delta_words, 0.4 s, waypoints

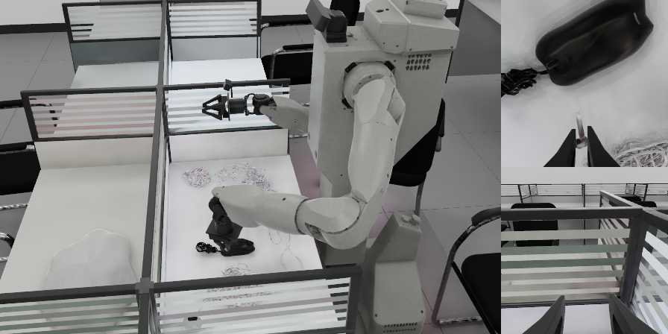R -168 984 1828, -100 3 -5, -5 1 100, 36. L -77 1218 1325, 4 99 13, 95 1 -32, 9. Camera 1290, 0 56 83, 100 0 0

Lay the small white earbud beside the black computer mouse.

R right 0 tipaway 0 close 1 L right 39 down 25 near 27 tipaway 0 close 6
